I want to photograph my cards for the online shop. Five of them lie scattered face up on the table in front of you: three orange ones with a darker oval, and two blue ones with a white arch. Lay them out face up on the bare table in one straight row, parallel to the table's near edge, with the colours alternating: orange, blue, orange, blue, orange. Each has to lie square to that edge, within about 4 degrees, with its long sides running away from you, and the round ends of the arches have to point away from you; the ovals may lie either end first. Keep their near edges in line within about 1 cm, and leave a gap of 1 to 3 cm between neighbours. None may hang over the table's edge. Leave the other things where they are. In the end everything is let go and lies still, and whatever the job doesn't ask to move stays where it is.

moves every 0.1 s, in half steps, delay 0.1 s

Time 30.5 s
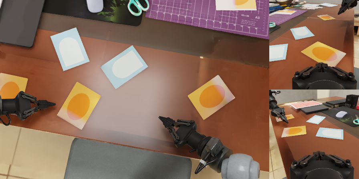C577 R520808299432549555563502577004e557761167 L434819312585550514517498401004e357731230

R522488479 L502496502
R515486482502504500500 L502496502
R512486487
R508488490502504500500e508484482
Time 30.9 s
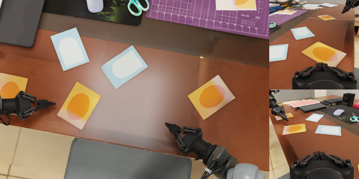C577 R524807294434550557566501575004e558758161 L434819312585550514517499401004e357732230

R507488494e509486486
R506490490
R507488492502500502500
R507488494
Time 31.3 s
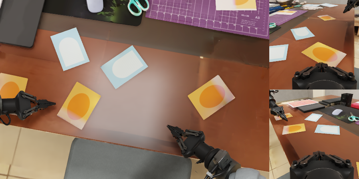C577 R526806293435550558567501574004e559755158 L434819312585550514517499401004e357732230

R505490495500502500500
R502490498
R500490502
R499492504
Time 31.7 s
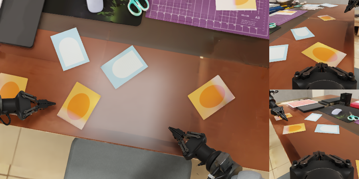C577 R527806291436550558568502573004e558754157 L434819312585550514517499401004e357732230

R499492504
R499492504
R499492504
R498492502
R500494502
hold
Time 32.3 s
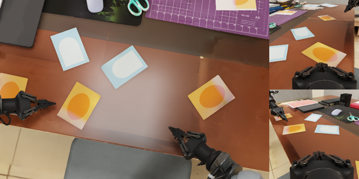C577 R527805292436550558568501573004e558754157 L434819312585550514517499401004e357732230

hold
hold
R504500499e504498499
R513504495500500498500e513492495
R528512488499500494500e531482491
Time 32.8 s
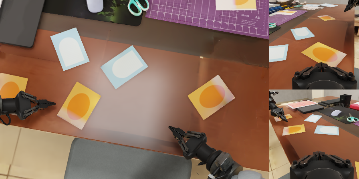C577 R527805292436549559568501573004e559754157 L434819312585550514517499401004e357732230

R543520480498500490500e548468485
R556522473495498487500e564458486
R567522469495496485500e579446487
R577520471494496483500e590436490
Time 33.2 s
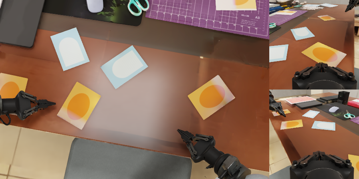C577 R535807289439553559568498573004e568748155 L434819312585550514517499401004e357732230

R584520471494496481500e600424496
R587514475496494480500e608412505
R586508481496492480500e613402518
R582502490494490481500e614394534
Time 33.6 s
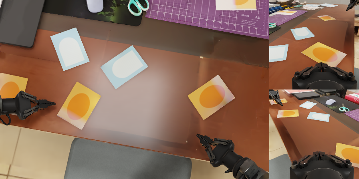C577 R551808286444560557566491574004e587733155 L434819312585550514517499401004e357732230

R574494500496488480500e612388553
R562490513498486480500e608384570
R546490525498484482500e600384591
R525488538499482486500e592390611
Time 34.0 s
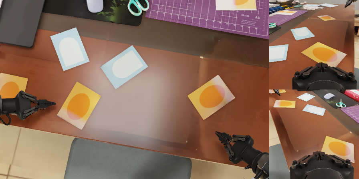C577 R564805288448566554561484578004e607712165 L434819312585550514517499401004e357732230

R505488548499482488500e578396630
R480490556498480492500e563406646
R452496562499480496500e548420661
R430502565500480498500e530434672
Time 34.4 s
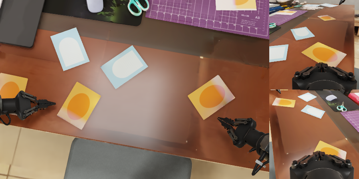C577 R564801300447568550552480583004e621694190 L434819312585550514517499401004e357732230

R400512559498478502500e513452677
R383516555499480504500e495468679
R365520548500482508500e478486677
R348524536496482511500e464500670
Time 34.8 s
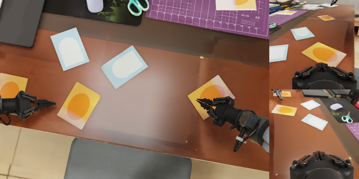C577 R542801315438564545544481588004e622686226 L434819312585550514517499401004e357732230

R337528524495482513500e450516661
R329524513495484515500e439526649
R330526501495486515500e431534634
R334524490493488516500e426540619
